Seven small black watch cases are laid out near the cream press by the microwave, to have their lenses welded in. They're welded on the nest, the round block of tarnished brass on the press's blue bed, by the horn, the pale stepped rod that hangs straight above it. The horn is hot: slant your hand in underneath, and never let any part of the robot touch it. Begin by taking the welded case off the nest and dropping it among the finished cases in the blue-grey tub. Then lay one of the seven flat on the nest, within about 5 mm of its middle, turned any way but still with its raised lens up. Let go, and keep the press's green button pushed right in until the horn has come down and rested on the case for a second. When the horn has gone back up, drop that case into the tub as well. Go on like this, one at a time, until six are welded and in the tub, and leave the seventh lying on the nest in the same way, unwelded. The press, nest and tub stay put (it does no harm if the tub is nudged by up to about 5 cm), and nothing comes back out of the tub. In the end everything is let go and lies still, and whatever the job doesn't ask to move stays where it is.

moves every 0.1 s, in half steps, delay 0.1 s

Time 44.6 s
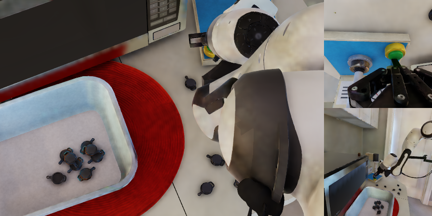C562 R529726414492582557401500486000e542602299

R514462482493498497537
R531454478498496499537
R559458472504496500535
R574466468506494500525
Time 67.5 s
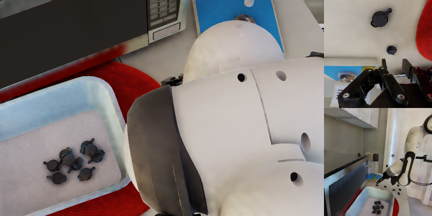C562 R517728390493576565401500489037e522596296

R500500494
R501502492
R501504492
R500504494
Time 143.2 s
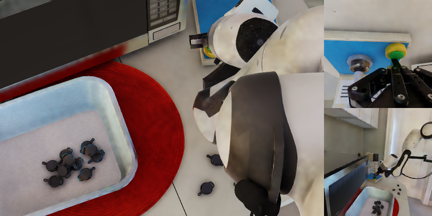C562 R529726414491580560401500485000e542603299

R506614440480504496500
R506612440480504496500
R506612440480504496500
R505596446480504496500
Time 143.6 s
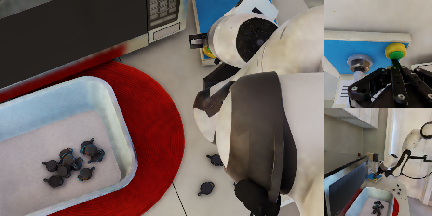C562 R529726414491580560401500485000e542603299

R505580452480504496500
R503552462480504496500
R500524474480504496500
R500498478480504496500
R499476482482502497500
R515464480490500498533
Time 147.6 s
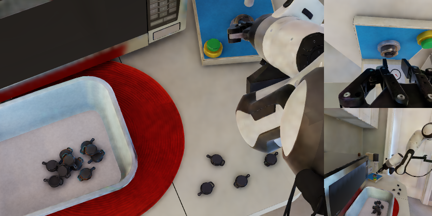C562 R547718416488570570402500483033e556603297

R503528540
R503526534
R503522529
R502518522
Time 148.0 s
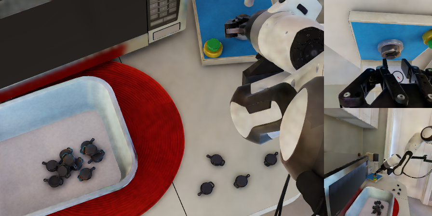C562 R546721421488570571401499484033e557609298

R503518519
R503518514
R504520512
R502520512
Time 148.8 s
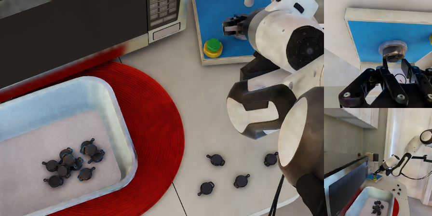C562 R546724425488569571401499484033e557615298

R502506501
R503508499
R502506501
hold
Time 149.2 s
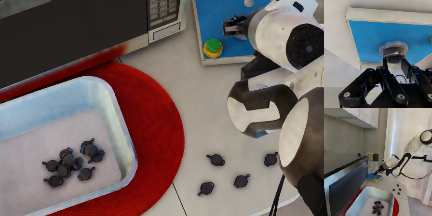C562 R546724425488570570402501483033e557616298

hold
hold
hold
hold
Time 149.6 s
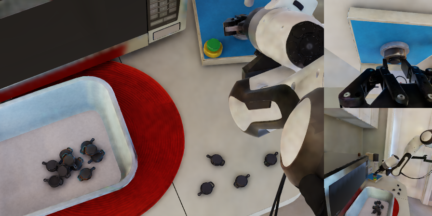C562 R546725425488571569402501482033e558616298

hold
R498500499501500503480
R498500499501500503480
R501500498500500500483
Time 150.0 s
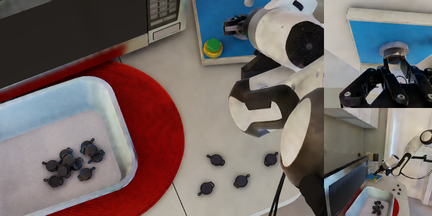C562 R546725425488571570402500482026e558616298

R503500499500500500492
R503500499500500500492
R503500499500500500492
hold
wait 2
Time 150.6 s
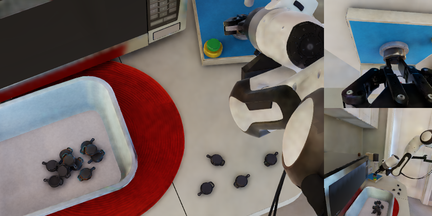C562 R546725425488571570402500483022e558615298

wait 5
R501488487
R503474477
R506454455
R510434433
R504412402
R496398379494500498490
R468410379490502498490
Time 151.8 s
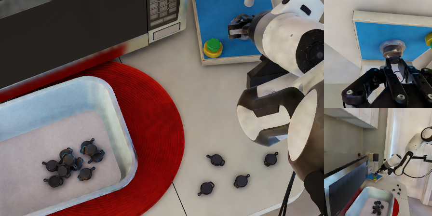C562 R547719419486569571402500481022e558608297

R448426385488502497490
R431440394487502499490
R446456417490502498490
R445464423492504499490
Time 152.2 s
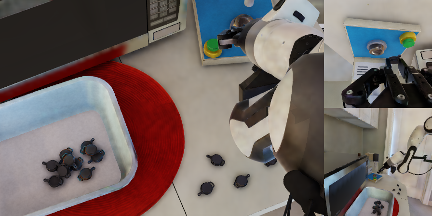C562 R539712407485572567402500479022e550592295

R447468430493504497490
R436470430493502497490e439432475
R448470444494502498490e451440477
R446468443495500496490
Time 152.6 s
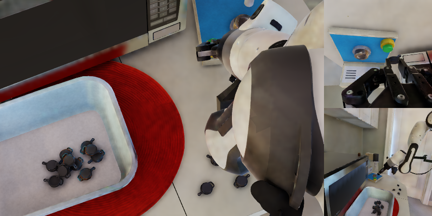C562 R529711399485576564402498479022e542586294

R445470440494498493490
R437472437494498493490
R451472447495498491490
R449472446495498491490
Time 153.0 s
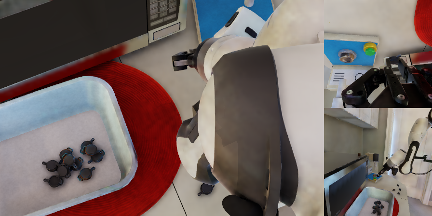C562 R518711393484578561403497478022e535581292

R449472444495498491490
R445472440493498491490
R459474448495498491490
R455474447493498491490
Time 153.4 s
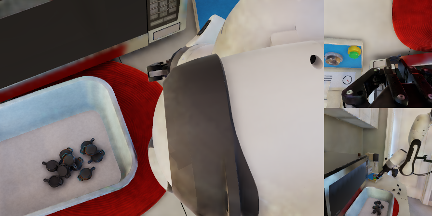C562 R507711386483579558403497476022e528578290

R453474446493498491490
R446474441491498490490
R458474450493500491490
R454472449493498491490
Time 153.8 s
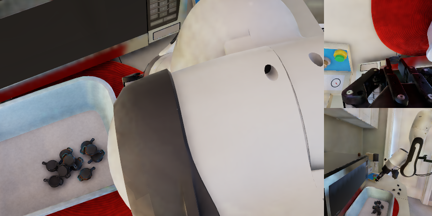C562 R496710380483582555403497474022e520575287

R452474448493498491490
R446474443493498491490
R459474453492500492490
R455474451492500492490
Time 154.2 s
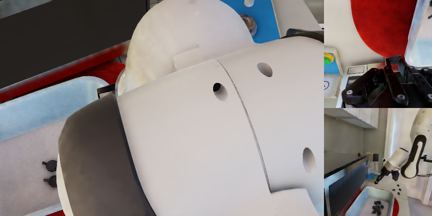C562 R486710374483584552404498472022e513573283

R453474450492500492490
R447476445492500492490
R456476454494500493490
R453486452496500494490
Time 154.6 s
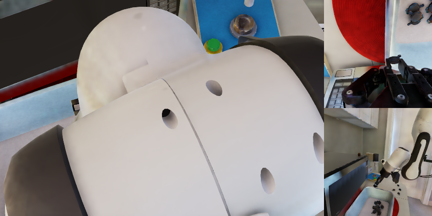C562 R476710368484586548405499470022e506571279

R453494452495500496490
R448504448495502496490
R460502460
R463518465497504497490
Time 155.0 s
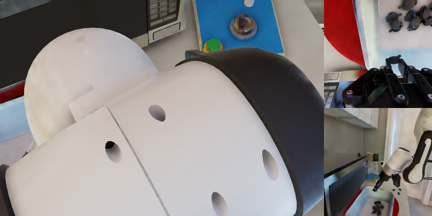C562 R466712361484588545405499468022e500571275

R465532470499502497490
R468542474
R476536486
R476532496
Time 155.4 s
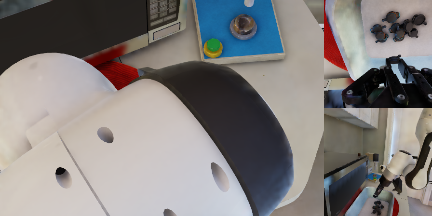C562 R460717354484589542406499466022e494573273

R479524504506504500490
R479520509508504501490
R483516510508504501490
R485512511508504501490
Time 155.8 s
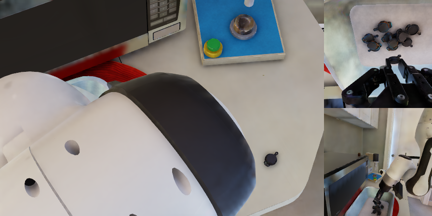C562 R456723351485590541406500466022e490577273

R489504515508504501490
R491500516508504501490
R491500516508504501490
R490500513508504501490
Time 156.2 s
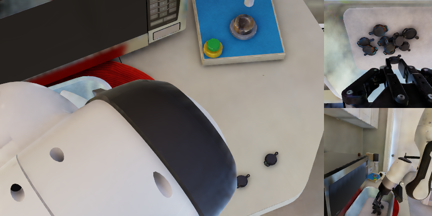C562 R454726350485590541406500465022e488580273

R491502511507504503490
R493498512509504504516
R496494516509504504516
R498490516508504501516
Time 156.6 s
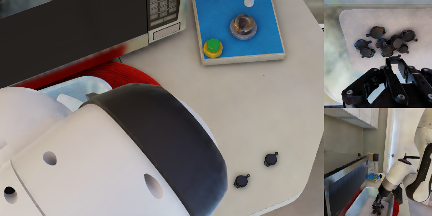C562 R453727350485590541406500465026e487581273

R498488516508504501507
R498486516507504503500
R498486514507504503500
R499490513506504500500
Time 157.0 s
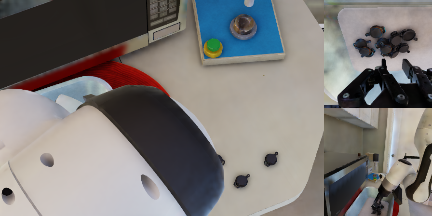C562 R453727350484589542406500465037e487582273

R501494507
R500496504
hold
hold
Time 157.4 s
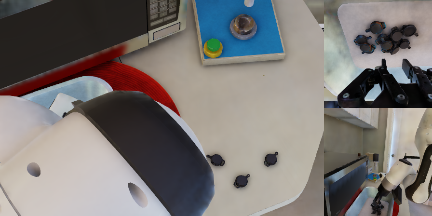C562 R453726351485588545406501467037e485582272

hold
hold
hold
hold
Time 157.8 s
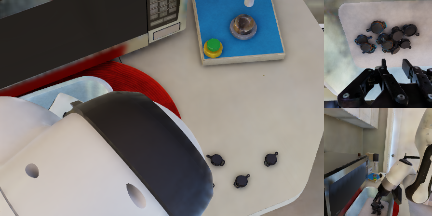C562 R453726352485588545406501467037e485582272

hold
R512490498499504502500
R522478498501508503500
R545456497502516501500
R564436492504522502500
R588414482504530502500
R602398473504536502500
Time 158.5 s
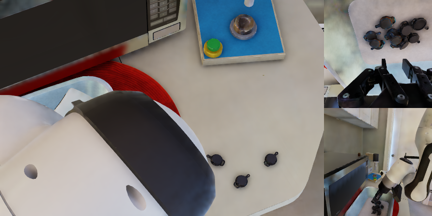C562 R459723355488587548403501474037e485580271

R607406466501536503500
R607422462501534503500
R604438459501532503500
R576458462499522502500
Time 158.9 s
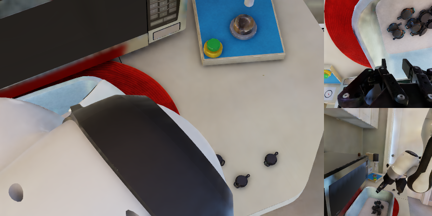C562 R474712355497585553400501491037e487572265

R574472463501522503500
R578480468501524503500
R592484471501526503500
R570484473501520503500
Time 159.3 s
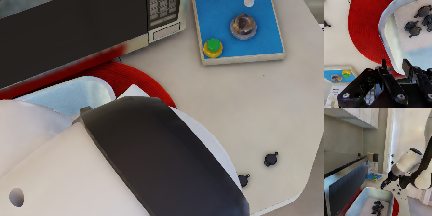C562 R486709353503584555400502503037e488569264

R571490475501520503500
R577494476501522503500
R590500477503526503500
R571500480501520503500
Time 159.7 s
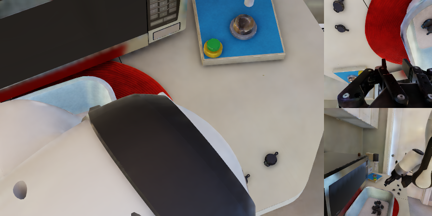C562 R497709352509583556401502514037e489569264

R575510481501522503500
R578518485504522502500
R589524485504526502500e495526522
R569522485502520501500e491524516
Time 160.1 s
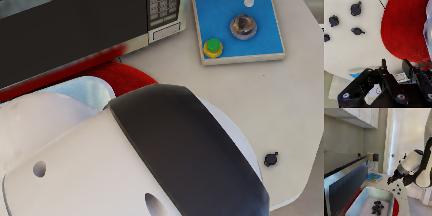C562 R508710351515582556403501525037e490570267

R571528486503520499500
R571530486504520500500
R580536485504524500500
R564528486502518501500
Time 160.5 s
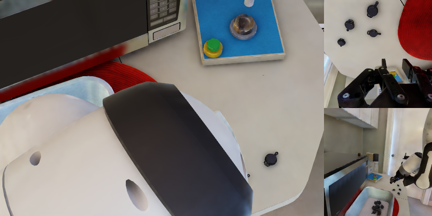C562 R519713350522580555406501535037e489574270

R572530489503520499500
R575530492504522500500
R585534494504526500500
R564528498504520502500
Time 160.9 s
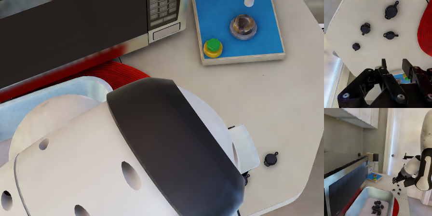C562 R530718348528579554411501545037e489579273

R567530500504520500500e495544524
R565530501504520500500e493546521
R564532498504520500500
R546528498502514501500
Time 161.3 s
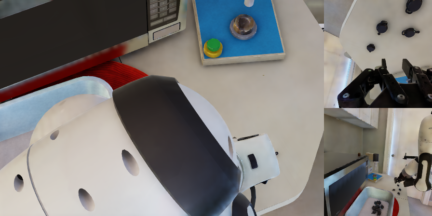C562 R541721348535578552416501554037e489585277

R539526499502512501500
R536522502502510501500e497530512
R534518501502510501500e498528510
R530516500502510501500
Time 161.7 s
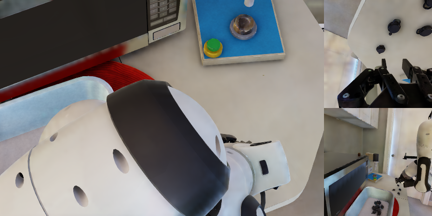C562 R547724347539577551420501560037e488590279

R524516499501508503500
R513514499
R513512499499504502500e497514503
R515512500e497514503
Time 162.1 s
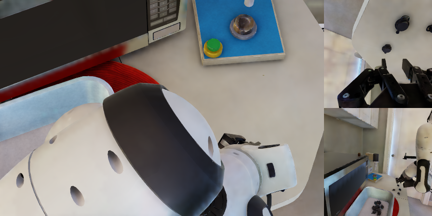C562 R551726347541576550422501563037e488593280

R518512499499504502500
R517512496497506501500
R509510495
R502510496
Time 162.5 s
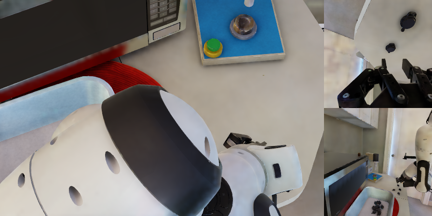C562 R554726348542576550424500565037e488594280

R498508495
R498506495
R498506495
R498506495
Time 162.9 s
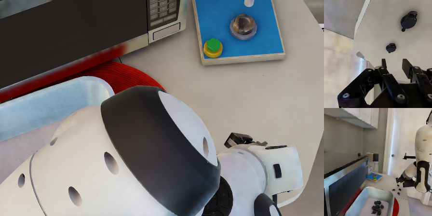C562 R554727348542576550424500565037e488595281

R498506495
R498504495
R500502496
hold
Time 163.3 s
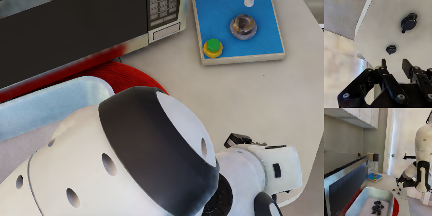C562 R554727347542576549424500565037e487595280

hold
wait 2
R506512507
R511524515
R511524515
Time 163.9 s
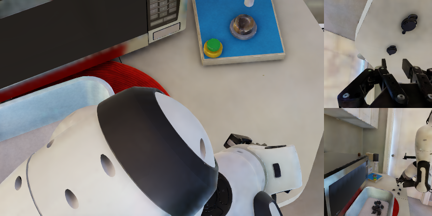C562 R554728347542577548424501565037e487595280

R516532520
R516534520
R512530518e505538515
R509532515e504538512
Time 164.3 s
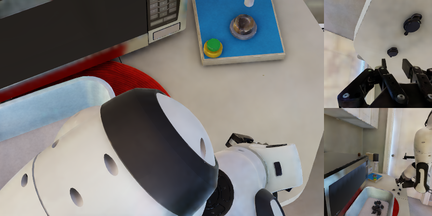C562 R555731349543577548424501565037e488598282

R508530512
R507524509
R504524506
R503524503
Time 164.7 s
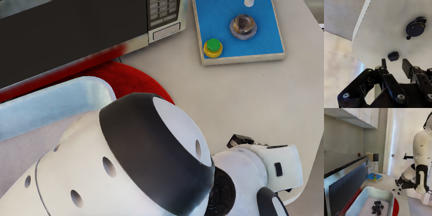C562 R556734350542577548424501565037e487602282

R504520502
R501520503
R499520502e497526503
R498516504e497524503
